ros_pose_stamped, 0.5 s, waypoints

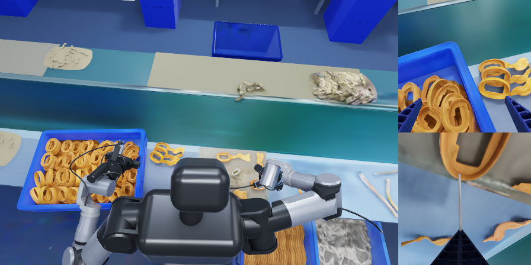R 266 -465 61, 12 -35 -93, 95 31 0, 1. L 346 324 218, 79 -20 -58, -28 -96 -5, 103. Camera -83 -14 1275, 47 -1 -88, 1 -100 2
right_pose: {position: {x: 0.2663, y: -0.4648, z: 0.0607}, orientation: {x: 0.576, y: 0.795, z: -0.112, w: 0.153}}
right_gripper: {position: 0.0009}
left_pose: {position: {x: 0.3465, y: 0.3239, z: 0.2182}, orientation: {x: 0.879, y: -0.138, z: 0.454, w: 0.044}}
left_gripper: {position: 0.1034}

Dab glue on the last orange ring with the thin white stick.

right_pose: {position: {x: 0.2775, y: -0.4396, z: 0.0915}, orientation: {x: 0.576, y: 0.795, z: -0.112, w: 0.153}}
right_gripper: {position: 0.0000}
